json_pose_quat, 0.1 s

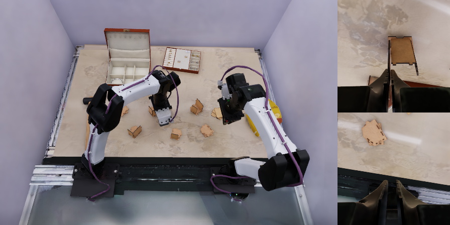R 199 -254 160, 23 6 -97, 25 -97 0, 13. L 319 44 62, 0 1 -100, -34 94 1, 3. Camera -193 -7 960, 47 0 -88, 3 -100 2
{"right": {"position": [0.199, -0.254, 0.160], "rotation": [0.016, -0.985, -0.125, -0.120], "gripper": 0.013}, "left": {"position": [0.319, 0.044, 0.062], "rotation": [0.002, 0.173, -0.985, -0.003], "gripper": 0.003}}

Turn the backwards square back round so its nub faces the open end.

{"left": {"position": [0.319, 0.045, 0.073], "rotation": [-0.004, 0.173, -0.985, 0.004], "gripper": 0.000}}
